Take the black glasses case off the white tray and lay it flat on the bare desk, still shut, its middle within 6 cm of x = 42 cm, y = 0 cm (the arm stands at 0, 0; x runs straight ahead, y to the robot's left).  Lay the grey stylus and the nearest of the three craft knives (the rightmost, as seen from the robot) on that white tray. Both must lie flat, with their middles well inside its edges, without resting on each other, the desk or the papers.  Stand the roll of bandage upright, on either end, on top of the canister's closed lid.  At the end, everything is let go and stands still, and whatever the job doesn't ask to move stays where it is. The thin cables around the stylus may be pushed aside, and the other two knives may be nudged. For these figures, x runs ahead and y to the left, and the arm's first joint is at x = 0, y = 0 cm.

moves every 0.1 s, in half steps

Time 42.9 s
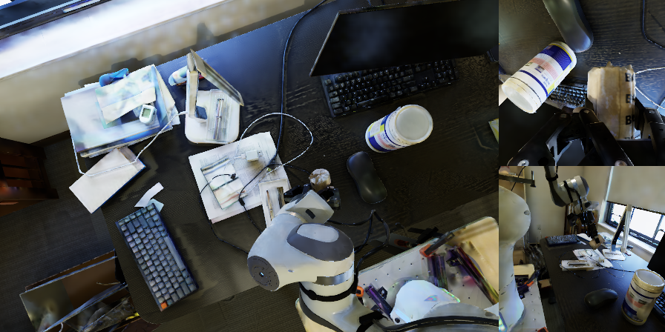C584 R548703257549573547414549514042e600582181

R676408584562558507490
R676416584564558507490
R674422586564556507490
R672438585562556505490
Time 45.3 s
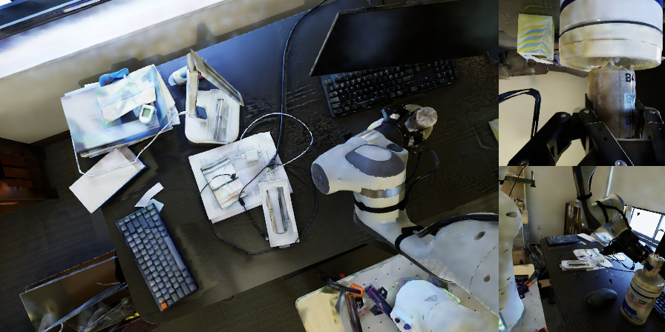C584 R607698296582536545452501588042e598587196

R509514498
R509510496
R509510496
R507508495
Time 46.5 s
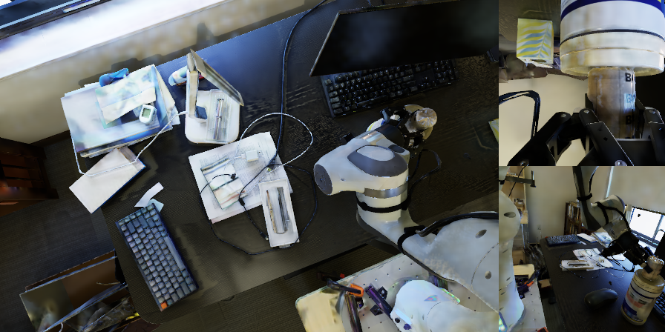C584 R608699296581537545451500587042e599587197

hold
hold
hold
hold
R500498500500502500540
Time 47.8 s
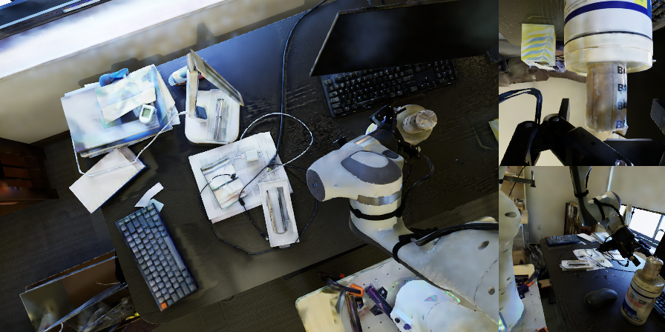C584 R601696292580539545452499588089e599586194

R411434455499500494500
R417432456499500494500
R425434460499500494500
R442444467497502493500
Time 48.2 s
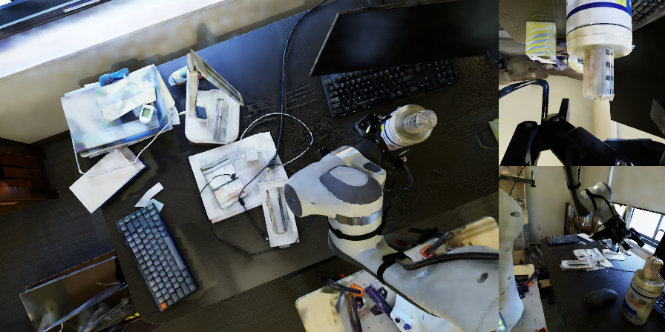C584 R588688285580539545452498587089e599584189

R454454476497502493500
R472470486497502493500
R485482493497502493500
R495490497497502493500
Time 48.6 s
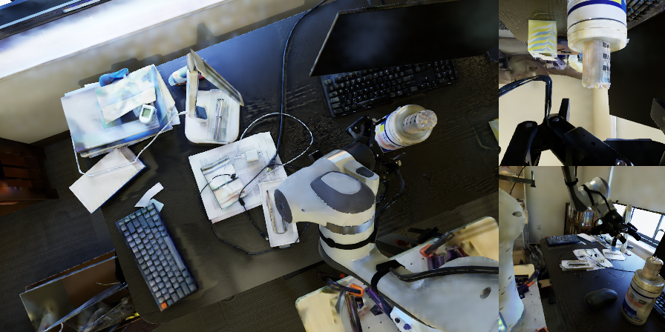C584 R584684283580539545452498588089e599584188

R497492497497502493500
R497492497497502493500
R497492497497502493500
R494494499
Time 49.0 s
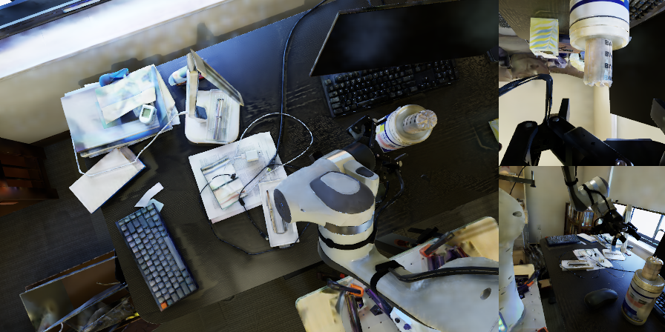C584 R584683282581538544452499588089e599584188

R494498501
R495502503
R499504504
R501506504
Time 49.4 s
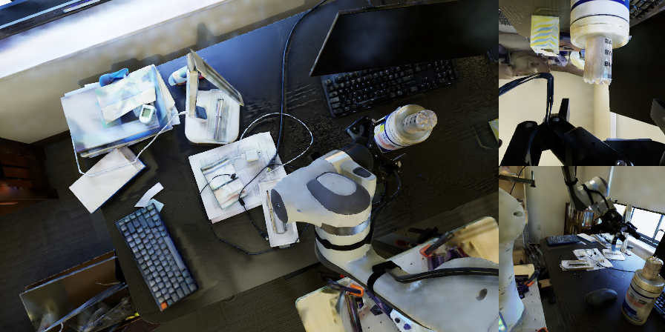C584 R583683282582538544452501588089e598584188

R501504504
hold
hold
hold
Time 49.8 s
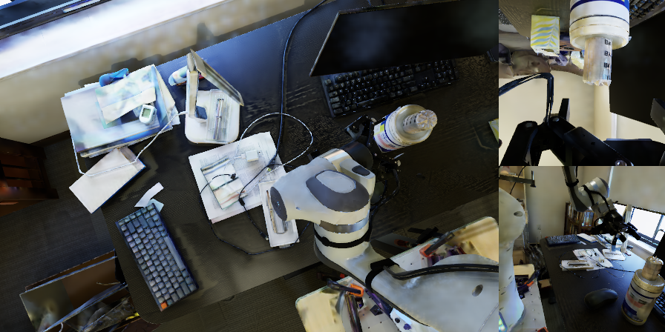C584 R583683283582537544453501588089e598585188

hold
hold
hold
hold
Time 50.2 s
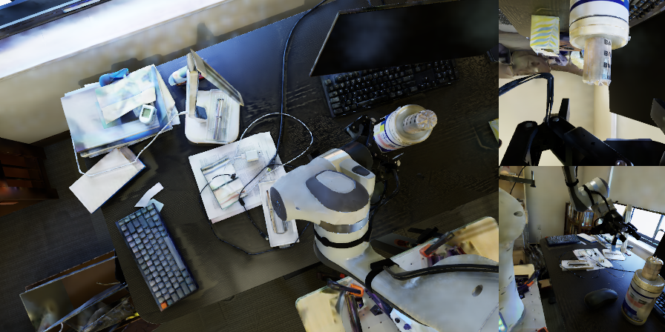C584 R583683283582537544453501588089e598585188

hold
hold
hold
hold
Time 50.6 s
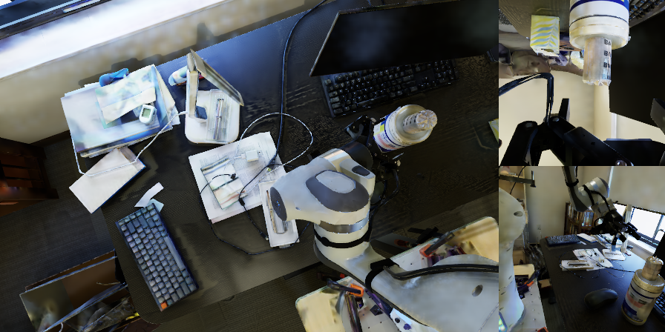C584 R583683283582537544453501588089e598585188

hold
hold
hold
hold
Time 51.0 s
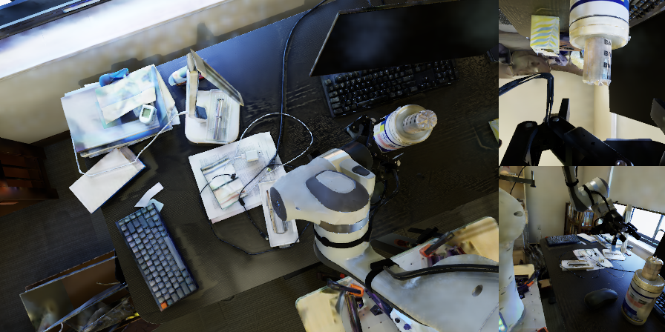C584 R583683283582537544453501588089e598585188

done
